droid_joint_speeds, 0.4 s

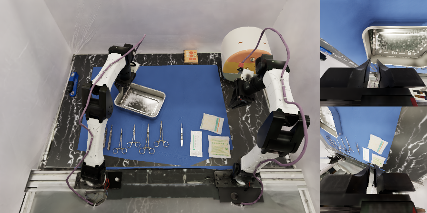R joints -11 94 86 -77 -27 -8, 283 -287 171, 15 42 -89, 1 -91 -42, 13. L joints -14 135 128 -81 -6 8, 424 220 82, 6 10 -99, -39 -91 -12, 18. Camera -174 15 944, 50 2 -86, 0 -100 -2

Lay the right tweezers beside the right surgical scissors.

[0.00, 0.00, 0.00, 0.00, 0.00, 0.00, 0.87, 0.00, 0.00, -0.02, 0.01, 0.00, -0.01, 0.80]
